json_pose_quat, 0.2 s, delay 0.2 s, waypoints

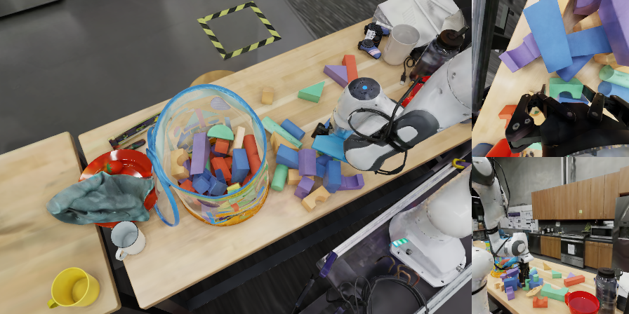R 332 30 30, 2 -5 -100, 90 45 0, 88. Camera 83 585 1030, 36 -26 -89, -59 -81 0
{"arm": {"position": [0.332, 0.030, 0.030], "rotation": [0.023, 0.526, 0.850, -0.017], "gripper": 0.088}}

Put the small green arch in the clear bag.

{"arm": {"position": [0.336, 0.031, 0.025], "rotation": [0.022, 0.529, 0.848, -0.015], "gripper": 0.035}}
